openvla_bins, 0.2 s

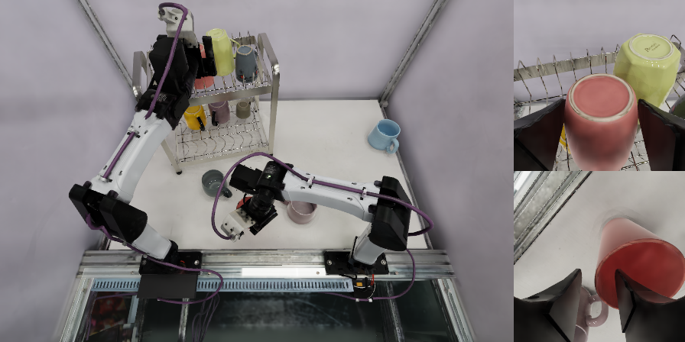R 4 150 746, -26 66 70, -71 -62 32, 37. L -172 -327 666, 2 -86 52, 100 3 -1, 75. Camera 848, -2 -50 -87

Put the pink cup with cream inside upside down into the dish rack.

128 128 128 128 128 128 108 129 131 133 128 129 128 96
